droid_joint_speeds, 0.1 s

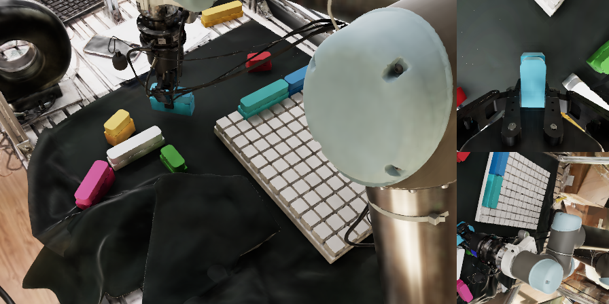R joints -3 -59 73 -103 -91 141, 696 64 63, 0 0 -100, -61 80 0, 32. Camera 133 387 716, 45 -40 -80, -65 -76 2

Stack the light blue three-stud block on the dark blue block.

[-0.09, -0.02, 0.02, 0.01, 0.00, -0.26, 1.00]
